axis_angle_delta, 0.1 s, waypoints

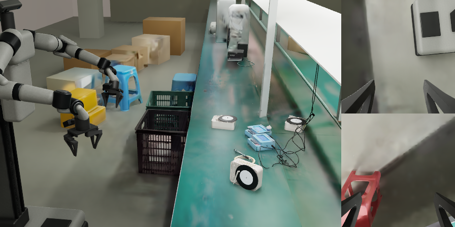R 486 -370 161, 1 0 -100, 59 81 1, 89. L 408 285 119, -4 -47 -88, -100 9 0, 60. Base. Camera 1012 -1761 840, -13 93 -34, 99 13 0

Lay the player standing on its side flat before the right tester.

right position: 0.1 0.0 0.1; rotation: 0.50 -0.79 -0.37 0.4
left position: 0.0 0.0 0.0; rotation: -0.84 -0.33 0.42 0.4; gripper: 6.0
base: 1.0 0.2 0.0
